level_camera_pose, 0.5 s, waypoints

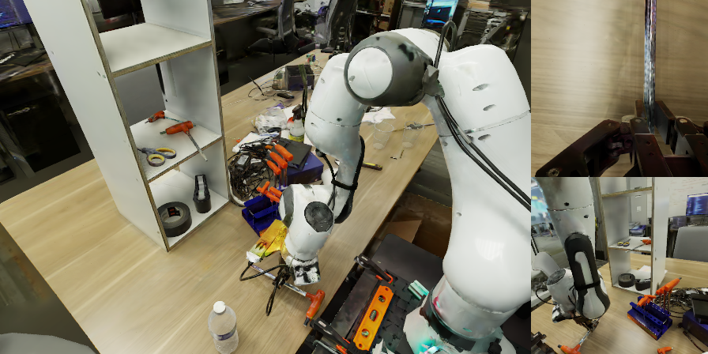R 46 821 493, -22 97 13, 53 1 85, 10. Camera 855, 0 65 76, 100 0 0
R512705373478597513553501585010

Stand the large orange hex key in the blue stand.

R516701384488597521587500548000
